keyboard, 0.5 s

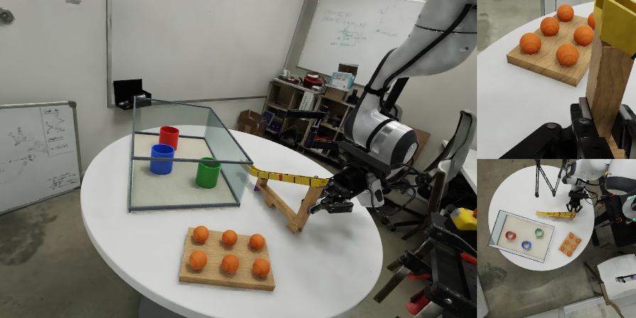R 259 314 461, -79 40 -46, -51 0 86, 19. Camera 397, 11 44 89, 97 -25 0

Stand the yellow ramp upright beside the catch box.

> a1 r1 z22
